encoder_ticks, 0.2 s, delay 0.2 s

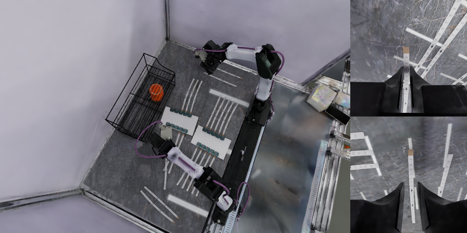R joints -17 110 76 -39 -3 -12, 371 -413 50, 30 -3 -95, -8 -100 1, 22. L joints -16 120 92 -49 11 46, 407 177 48, 13 -25 -96, -90 -45 -1, 8. Camera 305 291 1142, 12 -28 -95, -91 -42 1
1859,3298,2912,1605,2015,1916,22,1862,3419,3092,1490,2179,2574,8

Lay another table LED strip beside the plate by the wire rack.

1854,3307,2903,1631,1993,1891,23,1790,3492,3215,1424,2224,2652,0
